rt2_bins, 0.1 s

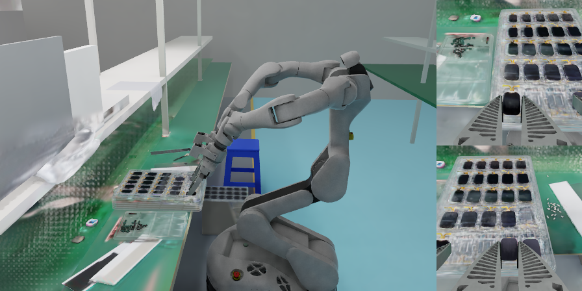R 375 124 78, 50 7 -86, 14 -99 0, 33. L 352 267 76, 50 7 -86, 14 -99 0, 38. Base. Camera -73 1716 833, 19 -92 -34, -98 -21 0

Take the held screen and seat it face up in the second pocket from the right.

0 128 128 128 128 128 128 199 128 128 128 128 128 128 173 128 128 128
